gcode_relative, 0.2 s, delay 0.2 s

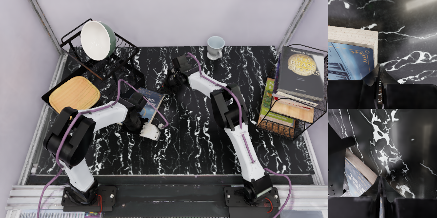R 484 50 16, 30 62 -72, -15 -72 -68, 0. L 280 162 17, 9 -14 -99, -93 34 -13, 0. Camera -172 10 975, 50 1 -86, 1 -100 -1

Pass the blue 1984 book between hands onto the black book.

T1 G91 G1 X-8.9 Y-12.2 Z-0.5 A-0.5 B1.0 C0.0 S0.0
T2 G91 G1 X-10.8 Y-16.6 Z0.1 A-1.0 B0.3 C1.3 S0.0
